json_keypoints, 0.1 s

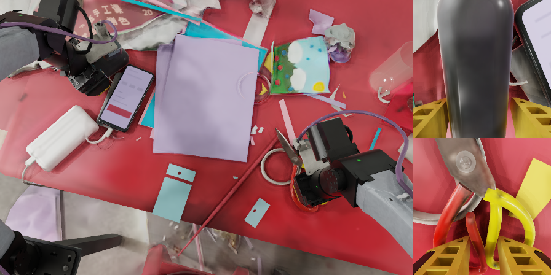R 268 -210 14, 1 0 -100, 49 -87 1, 24. L 426 330 17, 17 -13 -98, -64 -77 -1, 57. Camera 147 9 736, 25 4 -97, 21 -98 2
{"right": {"points": [266.8, -210.0, 134.4, 257.2, -191.3, 14.3, 278.7, -229.2, 14.6]}, "left": {"points": [405.7, 345.5, 134.0, 401.5, 300.6, 16.3, 450.8, 359.9, 17.2]}}

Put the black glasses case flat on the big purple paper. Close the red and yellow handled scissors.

{"right": {"points": [257.1, -203.9, 137.4, 251.3, -185.3, 17.4, 265.0, -221.7, 17.4]}, "left": {"points": [405.5, 345.5, 133.9, 404.1, 303.6, 16.3, 448.3, 356.9, 17.2]}}
